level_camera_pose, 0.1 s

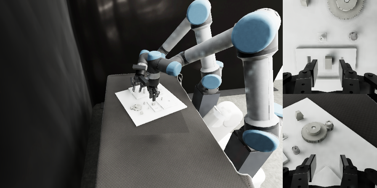R -35 620 936, -21 64 -74, -96 0 27, 34. L 68 613 834, 0 100 0, -45 0 89, 30. Camera 696, 0 57 82, 100 1 0
R491655484479564426404500527034 L517653458500600500455500589030

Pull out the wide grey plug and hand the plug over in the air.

L517654459500600500455500589030
